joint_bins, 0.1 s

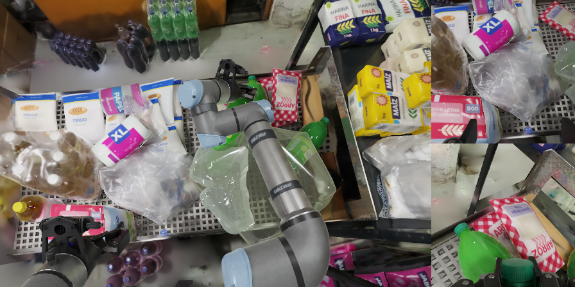R joints 105 -42 58 -123 -136 38, 831 -92 203, 38 -64 -66, -59 -72 36, 31. L joints 72 -126 113 -104 -82 -17, 379 306 414, 46 0 -89, 0 -100 0, 87. Camera 365 46 1082, 29 -1 -96, -3 -100 0

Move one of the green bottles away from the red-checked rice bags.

128 127 128 134 127 134 0 128 128 128 128 128 128 254
